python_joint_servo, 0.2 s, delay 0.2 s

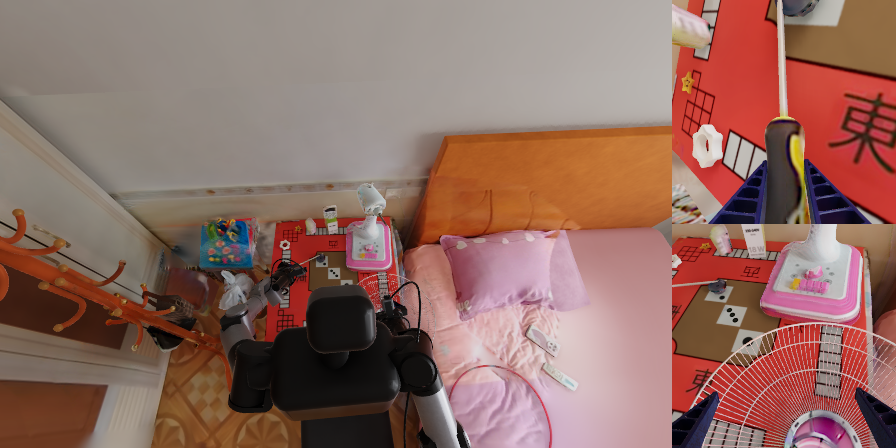R joints 47 -21 14 -143 -8 31 -88, 249 -209 228, 81 14 -57, 16 -99 -3, 103. L joints -43 33 -66 -48 25 7 107, 524 184 47, 64 -30 -71, -77 -26 -59, 29. Camera -95 -12 1511, 51 -3 -86, -9 -100 -2
right.servo_j([0.819, -0.367, 0.249, -2.500, -0.138, 0.543, -1.528])
right.gripper.move(0.103)
left.servo_j([-0.758, 0.576, -1.144, -0.833, 0.444, 0.114, 1.868])
left.gripper.move(0.029)

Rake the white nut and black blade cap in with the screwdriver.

left.servo_j([-0.871, 0.624, -1.480, -0.821, 0.585, -0.061, 1.791])
left.gripper.move(0.000)
